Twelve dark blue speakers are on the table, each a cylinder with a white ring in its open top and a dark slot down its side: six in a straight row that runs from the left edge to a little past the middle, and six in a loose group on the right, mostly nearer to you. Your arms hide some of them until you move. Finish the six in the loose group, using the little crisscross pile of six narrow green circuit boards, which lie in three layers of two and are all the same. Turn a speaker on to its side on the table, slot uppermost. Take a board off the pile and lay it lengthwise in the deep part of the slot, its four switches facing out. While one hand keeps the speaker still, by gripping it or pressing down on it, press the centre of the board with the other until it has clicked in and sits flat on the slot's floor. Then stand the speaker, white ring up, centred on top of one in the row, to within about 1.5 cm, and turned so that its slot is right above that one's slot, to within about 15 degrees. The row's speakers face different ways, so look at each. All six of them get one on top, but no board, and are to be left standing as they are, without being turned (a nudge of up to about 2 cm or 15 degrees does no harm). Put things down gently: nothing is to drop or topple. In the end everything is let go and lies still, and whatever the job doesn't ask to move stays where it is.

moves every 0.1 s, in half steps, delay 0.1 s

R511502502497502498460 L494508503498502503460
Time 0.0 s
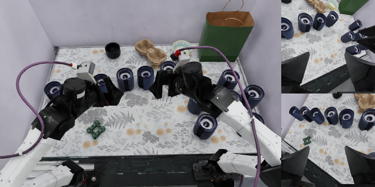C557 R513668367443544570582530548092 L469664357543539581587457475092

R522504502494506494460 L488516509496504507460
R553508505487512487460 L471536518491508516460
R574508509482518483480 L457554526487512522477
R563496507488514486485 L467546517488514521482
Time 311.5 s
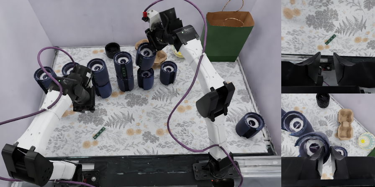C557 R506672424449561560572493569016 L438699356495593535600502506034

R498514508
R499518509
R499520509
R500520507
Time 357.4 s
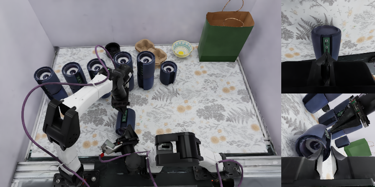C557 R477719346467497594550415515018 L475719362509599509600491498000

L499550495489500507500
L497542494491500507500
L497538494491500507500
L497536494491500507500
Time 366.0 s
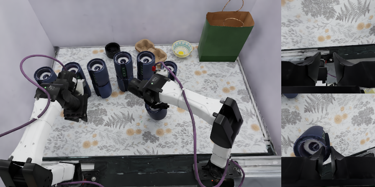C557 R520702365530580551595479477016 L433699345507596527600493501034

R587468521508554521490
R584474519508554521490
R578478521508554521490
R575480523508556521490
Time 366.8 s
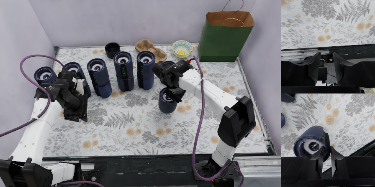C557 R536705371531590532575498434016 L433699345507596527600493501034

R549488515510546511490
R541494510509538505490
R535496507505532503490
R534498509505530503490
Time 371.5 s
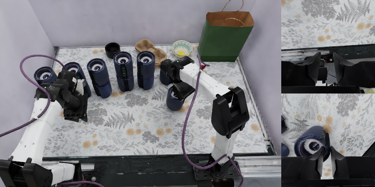C557 R544714378541590517544498410033 L433699345507596527600493501034

R506518478490500497500
R504518477489498498500
R502514480491498499500
R499508486493498500500
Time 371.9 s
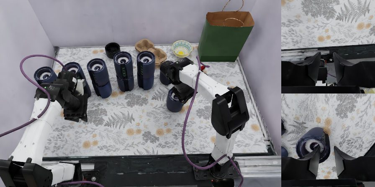C557 R545716376543589515543495410035 L433699345507596527600493501034

R498502492
R497500494
R497488494500500504500
R499478495503500506500
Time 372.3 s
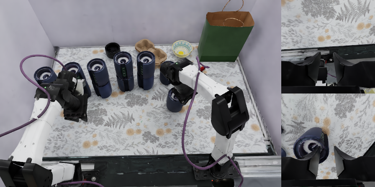C557 R545716376543589515543494410035 L433699345507596527600493501034

R499460495508500510500
R500446496514500511500
R501444494514500511500
R503448495514500511500
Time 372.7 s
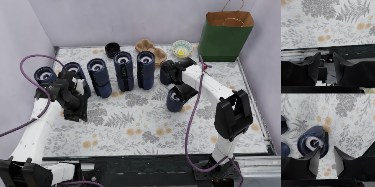C557 R545710375538590521544502410035 L433699345507596527600493501034

R501450498510492506500
R501448503506484501500
R498452511506468497500
R493452519510456494500
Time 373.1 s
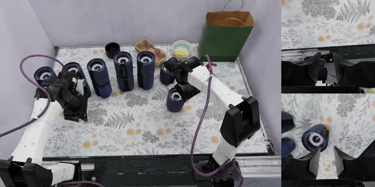C557 R545705374536590525546507412035 L433699345507596527600493501034

R493458524513446494500
R492464530517442494500
R493476535518440492500
R493490535517440491500
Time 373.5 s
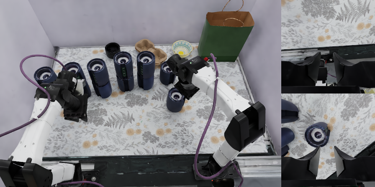C557 R545699375530588536565508425035 L433699345507596527600493501034

R493494540517440491500
R491494543518440492500
R486494543517440494500
R486492543519440495500
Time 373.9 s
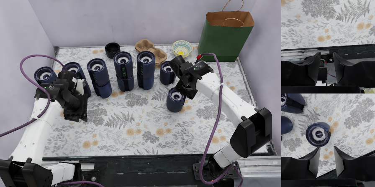C557 R545700376522586547584507447035 L433699345507596527600493501034

R485490545520440498500
R485490545520438498500
R484488546522438499500
R481486547522438499500
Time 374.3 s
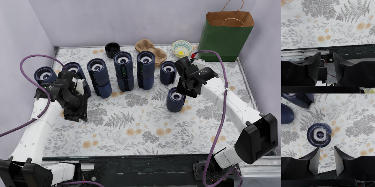C557 R545701379511583554596506471035 L433699345507596527600493501034

R480486546522438499500
R480484546522436499500
R479484543524436498500
R479482543524436498500
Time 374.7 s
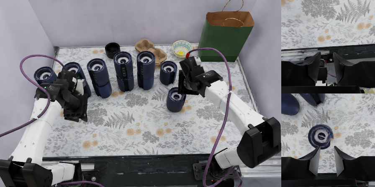C557 R544702381497581559600504499035 L433699345507596527600493501034

R477482542526436499500
R479478543525436501500
R480482542525436501500
R480480542525434501500
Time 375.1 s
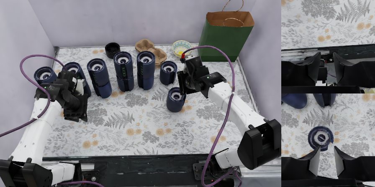C557 R544702384483578560597501526035 L433699345507596527600493501034

R477484540525434501500
R477486540525434501500
R478496538525434501500
R479506536523434500500
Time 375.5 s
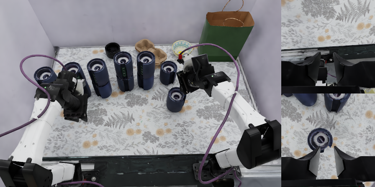C557 R543701386468575558586498551035 L433699345507596527600493501034

R480518534521440501500
R479520532518450501500
R478518529517458503500
R481512528517466503500
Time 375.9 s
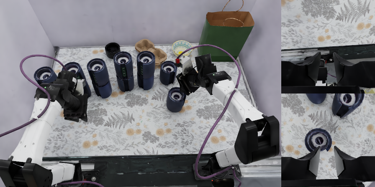C557 R542705388455574551570494571035 L433699345507596527600493501034

R484510528516474505500
R486510527515482506500
R488512525512486507500
R489510526510488506500
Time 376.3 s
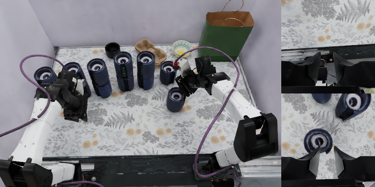C557 R541708388452573548563491577035 L433699345507596527600493501034

R491502527510490506500
R492498525509492508500
R491496523509494508500
R491496523509494508500
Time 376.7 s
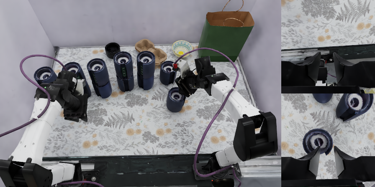C557 R541708389451573548562490578035 L433699345507596527600493501034

R491496523508494507500
R492496521508496507500
R494496515506498506500
R495494509505498503500
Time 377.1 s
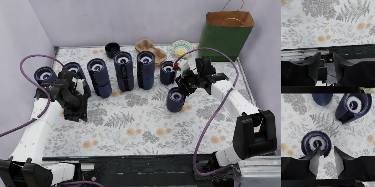C557 R540709391448570549561490579035 L433699345507596527600493501034

R498496503
hold
hold
hold
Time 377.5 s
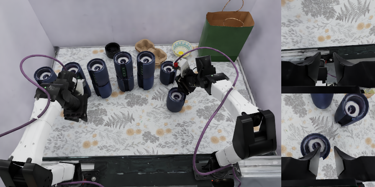C557 R540708392447569550560489579035 L433699345507596527600493501034

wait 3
R501508503496500500500
R499516506494498499500
R497526510490498497500
R495530513489496498500
R493522512491498499500
R493512512494498499500
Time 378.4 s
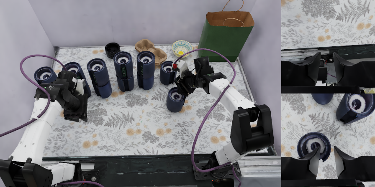C557 R540714392448572545560493580035 L433699345507596527600493501034

R494506510496498500500
R494504510496498500500
R493504512
R494502510496498500500
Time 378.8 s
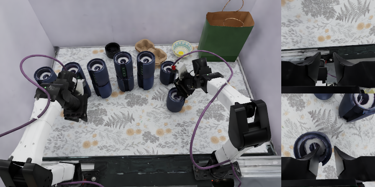C557 R540718392448575542560496580035 L433699345507596527600493501034

R494502510
R494502510
R495502509
R496500507
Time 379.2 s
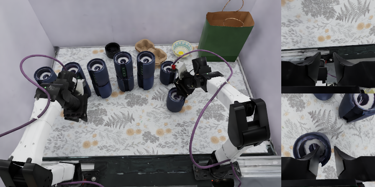C557 R540718392448575541559497580035 L433699345507596527600493501034

R496500507
R497500505
R496500502500500500465
R498500503500500500465
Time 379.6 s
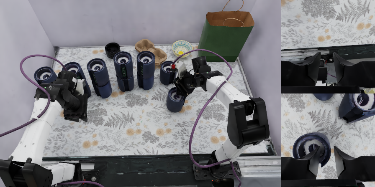C557 R540718393448575540559498581028 L433699345507596527600493501034

R501500505501500498479
R502500504501502498482
R501502503501502498482
R501500503501502498482
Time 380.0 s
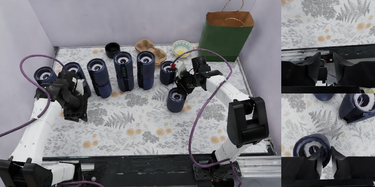C557 R539718393447575540559498581018 L433699345507596527600493501034

R502500504
R503500502
R503486502
R502472504
R502450504503502499490
R502428504
R502404501506506501490
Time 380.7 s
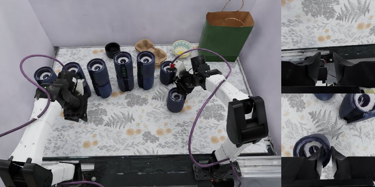C557 R540718393449577539559498581018 L433699345507596527600493501034

R496378507510508506490
R494338522515518514490
R486346527520516517490
R489324531523526520490
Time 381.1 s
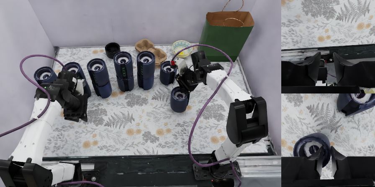C557 R543712392457582537563498577018 L433699345507596527600493501034

R488360521521520519490
R503342527519530516490
R513324545523538516490
R510338543524532514490
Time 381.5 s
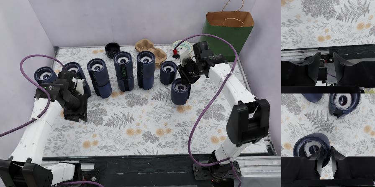C557 R544701396462582543572497569018 L433699345507596527600493501034

R511346567529536515490
R517364577525540512490
R508380588522542510490
R500382598528542512490
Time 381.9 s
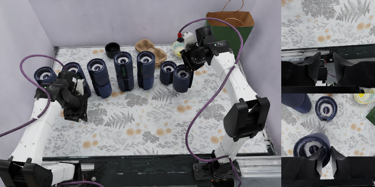C557 R547688405471580552582493556018 L433699345507596527600493501034

R494386580531534514490
R482388570532532517490
R471390564532530517490
R462390564534528518490
